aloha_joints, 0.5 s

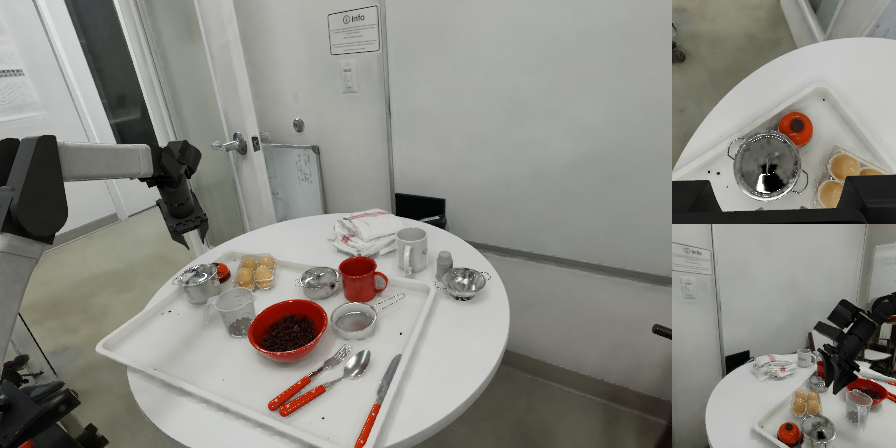R joints 19 134 117 -42 -21 -37, 507 214 180, 33 50 -80, 87 -49 6, 31. Camera 46 -511 560, 74 51 -43, 52 -85 -12
[0.332, 2.337, 2.040, -0.733, -0.373, -0.645, 0.42]

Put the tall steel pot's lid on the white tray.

[0.351, 2.501, 2.228, -0.900, -0.404, -0.725, 0.42]
